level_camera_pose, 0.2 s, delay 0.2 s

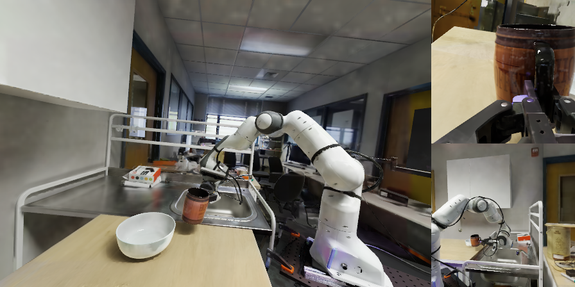R -42 281 654, -15 -1 -99, -98 -15 15, 14. Camera 383, 0 5 100, 100 -9 0
R490570413485499401402485515014

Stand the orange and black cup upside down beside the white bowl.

R490566414485499401440421510000
